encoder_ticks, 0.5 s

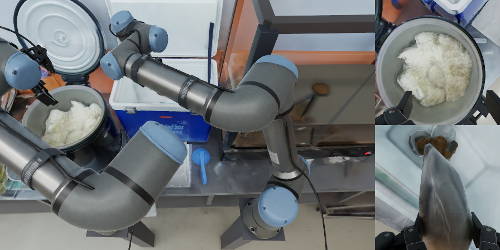R joints -33 -118 -64 -97 82 12, 499 141 433, 4 -22 -97, 70 -69 18, 55. L joints -31 -62 -108 -92 77 107, 328 481 554, 26 0 -97, -74 -64 -20, 87. Camera -181 -18 1159, 54 2 -84, 2 -100 -1
1671,703,1315,947,2977,2187,55,1690,1344,819,999,2926,3265,87

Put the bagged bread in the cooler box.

1670,572,1297,1154,2874,2209,54,1690,1344,819,999,2926,3265,87
